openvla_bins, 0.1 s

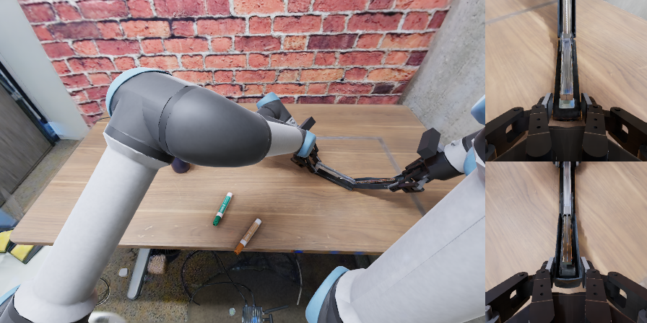R 451 63 666, -33 44 83, 60 -58 55, 29. L 261 13 825, 62 77 16, -60 60 -53, 35. Camera 639, -1 -68 -73

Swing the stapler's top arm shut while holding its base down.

125 125 128 128 128 128 1 128 128 128 128 128 128 1
